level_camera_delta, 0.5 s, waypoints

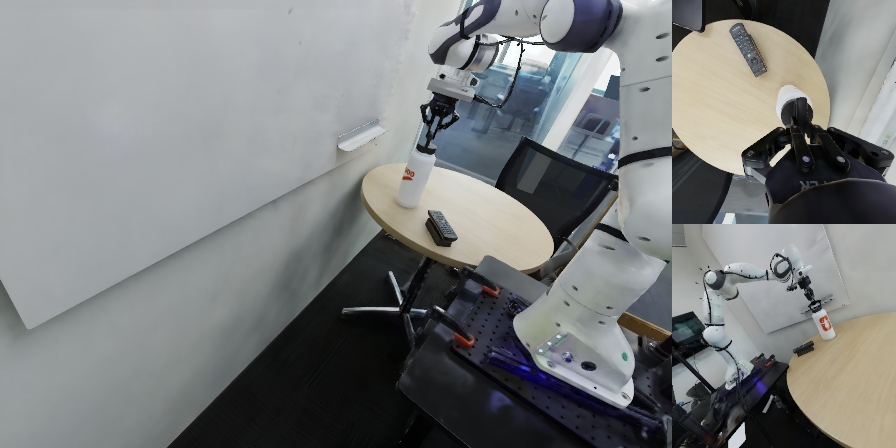R 389 306 1092, -2 100 2, -93 -2 36, 17. Camera 581, 11 55 83, 98 -19 0

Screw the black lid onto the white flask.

R500473500498501498527
